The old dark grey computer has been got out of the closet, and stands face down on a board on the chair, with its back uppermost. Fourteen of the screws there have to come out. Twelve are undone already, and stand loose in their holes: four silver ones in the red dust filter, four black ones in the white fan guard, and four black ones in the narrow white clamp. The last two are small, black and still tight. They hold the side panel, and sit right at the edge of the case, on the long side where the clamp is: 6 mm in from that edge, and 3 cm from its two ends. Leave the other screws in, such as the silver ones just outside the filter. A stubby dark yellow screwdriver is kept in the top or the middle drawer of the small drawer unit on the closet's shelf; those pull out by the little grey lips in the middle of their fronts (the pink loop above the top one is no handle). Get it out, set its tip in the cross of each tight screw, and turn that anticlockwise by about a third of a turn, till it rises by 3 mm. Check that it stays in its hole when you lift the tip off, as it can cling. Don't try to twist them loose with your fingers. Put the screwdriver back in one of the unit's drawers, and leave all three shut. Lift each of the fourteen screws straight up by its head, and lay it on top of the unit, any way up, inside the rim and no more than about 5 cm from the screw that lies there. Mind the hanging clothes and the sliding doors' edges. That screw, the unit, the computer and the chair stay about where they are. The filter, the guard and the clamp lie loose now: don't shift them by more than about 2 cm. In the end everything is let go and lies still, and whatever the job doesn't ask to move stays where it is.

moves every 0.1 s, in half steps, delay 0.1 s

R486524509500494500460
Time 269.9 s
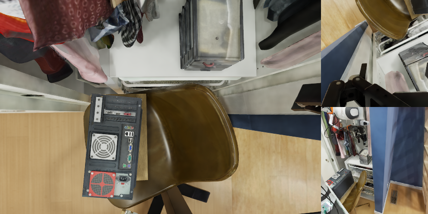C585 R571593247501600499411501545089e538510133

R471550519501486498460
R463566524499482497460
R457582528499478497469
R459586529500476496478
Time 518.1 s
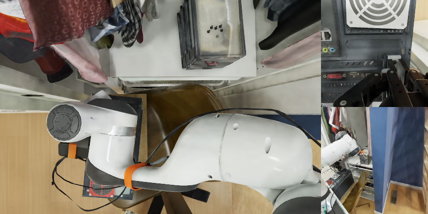C585 R464705244500600500400500510013e560578211

R497504501
R499502502
R499502504
R500502504
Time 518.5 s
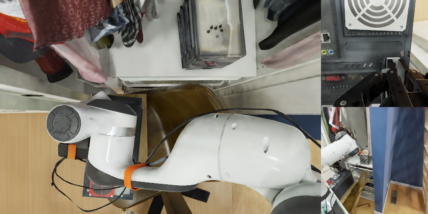C585 R464706244500600500400500510013e560578211

R500502504
R500500504
R500500504
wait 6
R501500498498498499487
R501500498498498499487
R501500498498498499491
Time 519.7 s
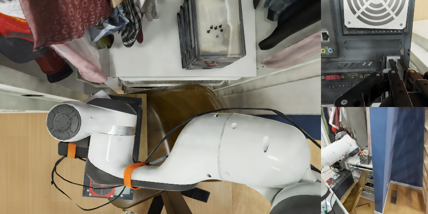C585 R464706244500600500401500510005e560579211

hold
hold
hold
hold
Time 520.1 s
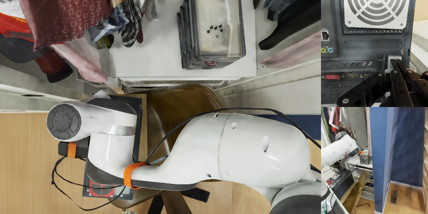C585 R463706244500600500400500509005e560579211

hold
hold
hold
hold
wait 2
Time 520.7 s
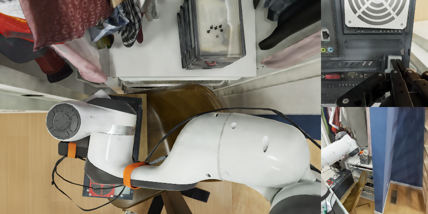C585 R464706244500600500400500509005e560579211

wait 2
R501498498
R500496500
R500494500
R500492500
R499490502
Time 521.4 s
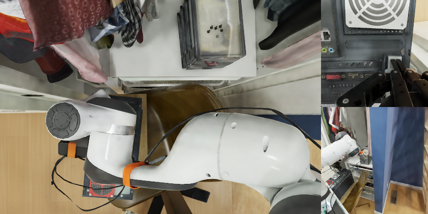C585 R464706244501600499400501509005e560579211

R499488502
R499484502
R499482504
R499478504
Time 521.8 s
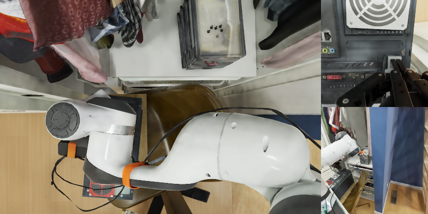C585 R464706243501600499400501509005e560579211

R499474504
R500464504
R500454504
R537436499506500500496
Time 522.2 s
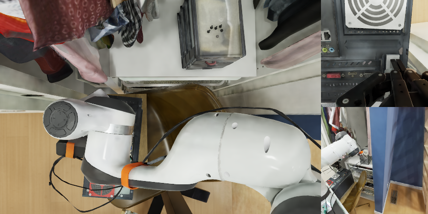C585 R463704244500600498400501509005e561577211

R573422494509500499496
R607404494513502494496
R630390496516502493496
R633378504517502489496
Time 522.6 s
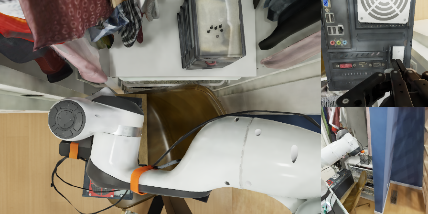C585 R471694245500600501401500511005e569571206

R630374507518502488496
R622372517518502486496
R613374524520500486496
R607376533521500484496e532388405
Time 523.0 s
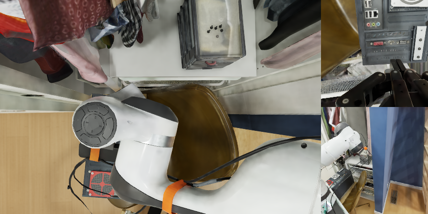C585 R487677250502600507401501514005e580558195

R605378540519500484496
R600382547518502486496
R594384556518502486496
R591388563518502486496
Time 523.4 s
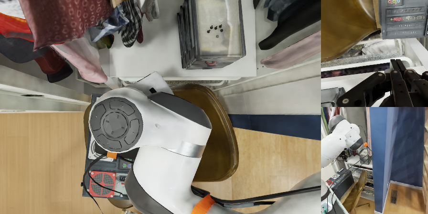C585 R501660258507599514401505515005e585548185

R589392569518502486496
R589394581518504486496
R589396592520504486496
R583410590518504488496
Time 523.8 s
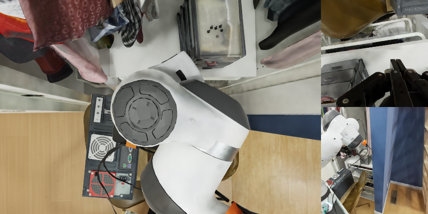C585 R513646268511597521402507517005e588543178

R575424584516504487496
R568434580515502489496
R568446580515502489496
R571456583515504489496
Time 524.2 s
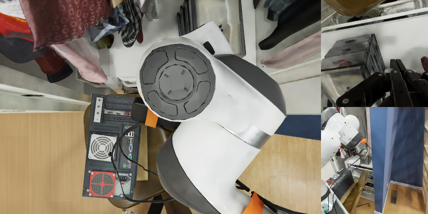C585 R521638280514596526402509519005e588542176

R578466586515504489496
R577486583514504486496
R569500578516502487496
R554508570515500489496
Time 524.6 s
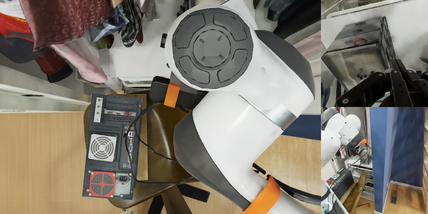C585 R532636289517595527403511522005e588542177

R543508561514498492496
R530504555513498494496
R524504548512498496496
R520506544511498498496
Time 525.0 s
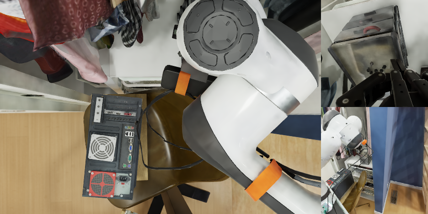C585 R537639293520594528404514523005e587544179

R515506538511496498496
R514508537511496500496
R514508535511496500496
R514508535511496500496
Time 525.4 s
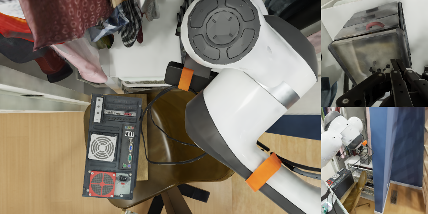C585 R539641295521594528404514523005e588545180

R512504535511496500496
R509500531511496498496
R506496528511496498496
R504494527511496498496
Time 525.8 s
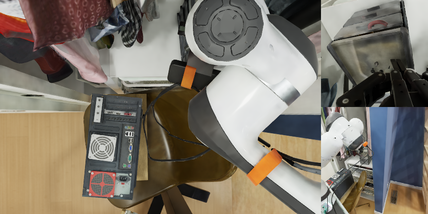C585 R540642296520594529404514523005e588546180

R504492527511498498496
R505492526511498500496
R505494519509498499496
R506496513507500498496
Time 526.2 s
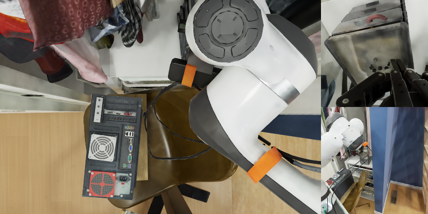C585 R540642298520593532403513522005e588546181

R504496506
R502496501
R501496498
R501496498
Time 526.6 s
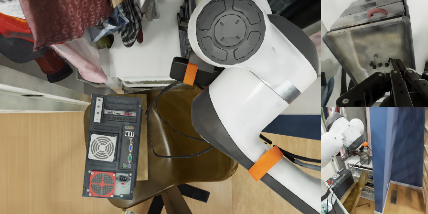C585 R540642299520592533403513521005e588546181

R503496497
R503498497
R503500497
R501500496
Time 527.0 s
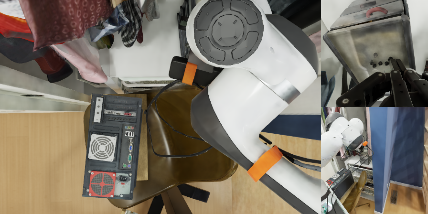C585 R540641300521592534403514522005e588546181

R500502496
R500502496
R500502496
R498502495
R498502495
R498502495
hold
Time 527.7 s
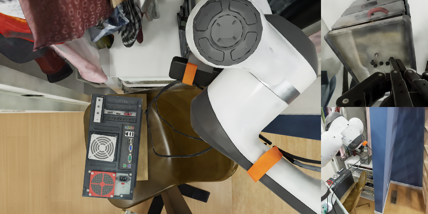C585 R540642299521592534403514522005e587545181

hold
hold
hold
R502498501499500502514
R502498501499500502509
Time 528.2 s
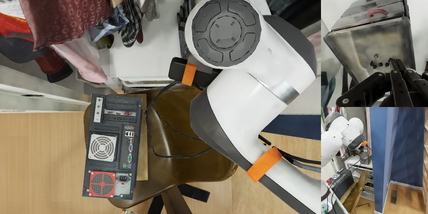C585 R540642299521592534403514522006e587545181

R500498500499500502507
R500498500
hold
hold
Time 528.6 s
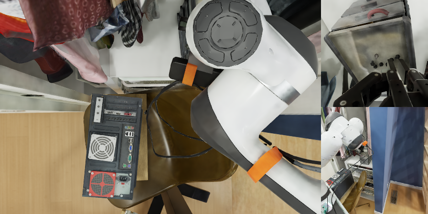C585 R540642299521592534403513523013e587545181

hold
hold
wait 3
R478472485
R456448468
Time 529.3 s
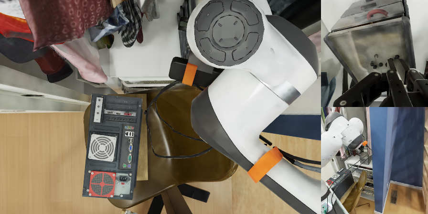C585 R540641299520592534403512523013e587545180

R440448449497496501500
R439460431
R447478422495498496500
R452504417496500494500
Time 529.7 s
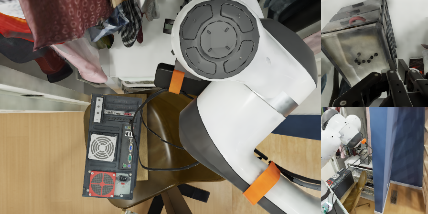C585 R528634292515593534402509519013e586541177

R456520419497502497500
R457532421
R457540428498502499500
R456542436
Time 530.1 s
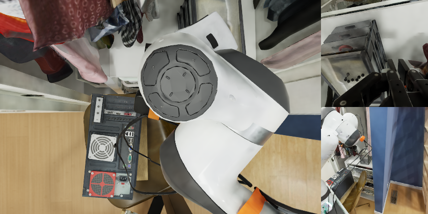C585 R519639280514594531402509518013e585539175

R455544444504498501500
R452548452506498500500
R451552460506498500500
R450558464506498502500
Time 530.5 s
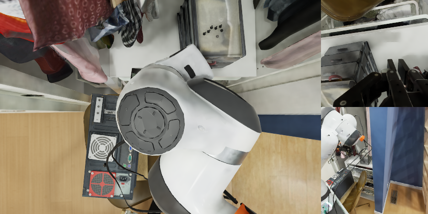C585 R513647269513595529402508517013e585539176

R445562470507498503500
R442564473507496503500
R438566476507496503500
R433568479507496505500
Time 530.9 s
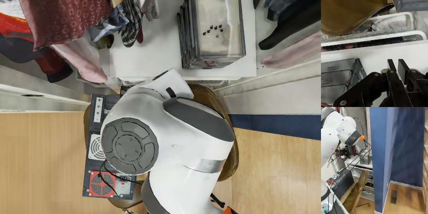C585 R506657262512595529402508515013e582540180

R430570482504496506500
R425574482503496508500
R422576485503496508500
R418578490503496510500
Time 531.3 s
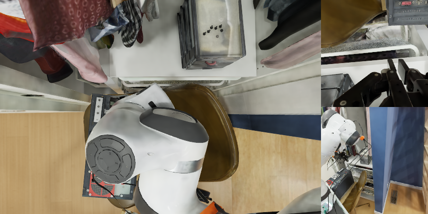C585 R499667257511595529401507514013e579544186

R417580494503496510500
R411580502503496510500
R407582507503496510500
R404582510503496510500
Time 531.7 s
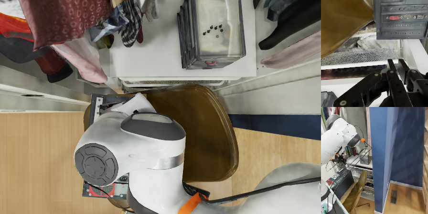C585 R490677254509596528401506512013e575550194

R402582516503496510500
R400582521503496510500e458604570
R399582523501496509500e455606566
R402578527502496507500
